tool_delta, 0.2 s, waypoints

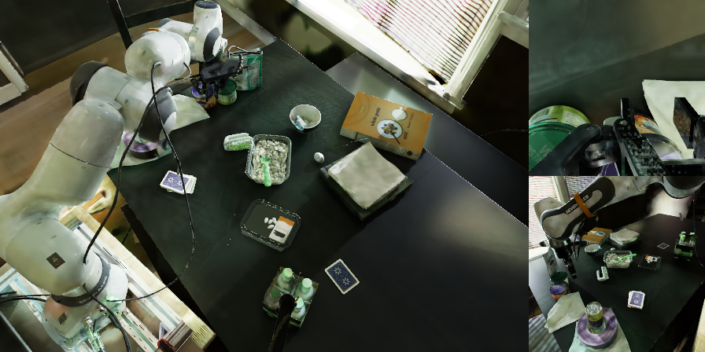R -197 980 955, -9 99 -10, -87 -12 -47, 36. Camera 1086, 0 85 53, 100 0 0

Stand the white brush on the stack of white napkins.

R525490492497508472488
